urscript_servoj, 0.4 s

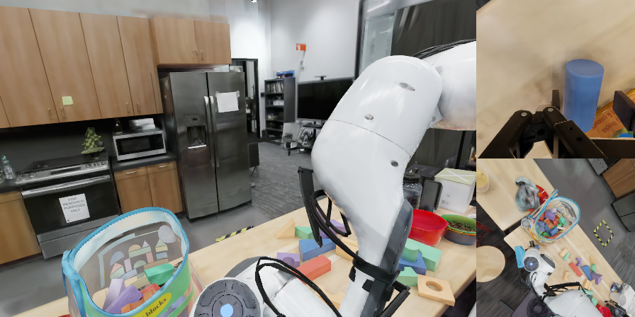R joints 51 35 11 -112 -43 149 136, 323 556 40, 28 2 -96, 60 77 20, 58. Camera 59 635 585, 79 -55 -28, -59 -81 -7
servoj([0.8941, 0.6107, 0.1928, -1.9467, -0.7536, 2.5960, 2.3683])
rq_move(87)

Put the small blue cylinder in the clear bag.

servoj([0.9022, 0.6503, 0.1803, -1.9298, -0.7695, 2.6207, 2.3789])
rq_move(88)
